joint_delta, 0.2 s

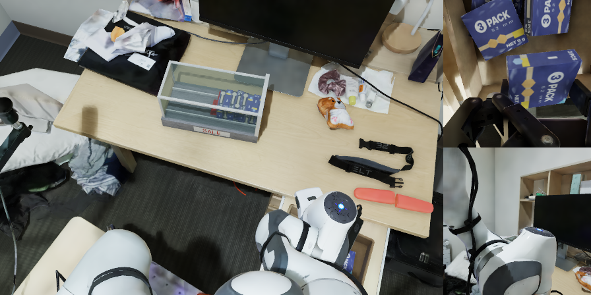R joints -96 46 44 -131 -63 149 -83, 350 -319 38, 1 7 -100, -99 15 0, 68. Camera 49 -212 1122, 39 17 -90, 40 -92 0

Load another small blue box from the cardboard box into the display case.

R497480535504553467503499
